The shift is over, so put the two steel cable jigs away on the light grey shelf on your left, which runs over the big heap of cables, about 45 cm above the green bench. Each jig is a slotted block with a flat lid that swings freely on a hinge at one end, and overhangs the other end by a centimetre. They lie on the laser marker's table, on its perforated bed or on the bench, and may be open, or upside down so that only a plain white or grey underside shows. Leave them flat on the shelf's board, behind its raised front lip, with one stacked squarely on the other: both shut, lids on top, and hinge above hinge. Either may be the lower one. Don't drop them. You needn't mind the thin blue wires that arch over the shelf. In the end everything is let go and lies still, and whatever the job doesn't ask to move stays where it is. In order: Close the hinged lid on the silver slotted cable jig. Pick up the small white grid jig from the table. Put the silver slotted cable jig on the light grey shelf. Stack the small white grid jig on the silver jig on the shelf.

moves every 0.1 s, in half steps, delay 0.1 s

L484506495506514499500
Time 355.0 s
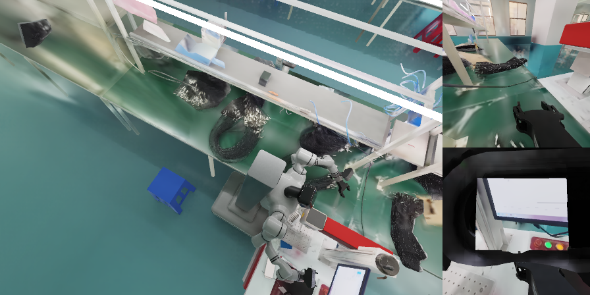C567 R658896185578560482475503403066e567855246 L739893324557558442429500430066e639855372

L466510491511528499500
L461512491514534501500
L461512491516534500500e524480550
L462508490514534498500e524478547
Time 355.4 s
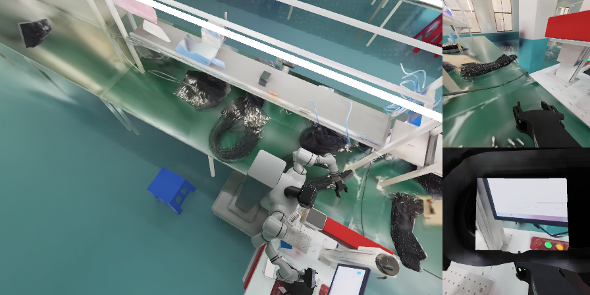C567 R658896185578560482475503403066e567855246 L731896320543564436414506449066e643852378

L463512498514532498500
L464512494514532498500
L462510487514534498500
L462510490514534498500
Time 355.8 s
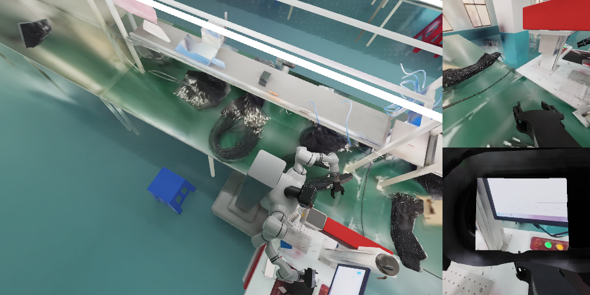C567 R658896185578560482475503403066e567855246 L723898319530569434406511468066e647849383

L462510490513532500500
L462510490514532501500
L462510490516534500500
L463508488514534498500
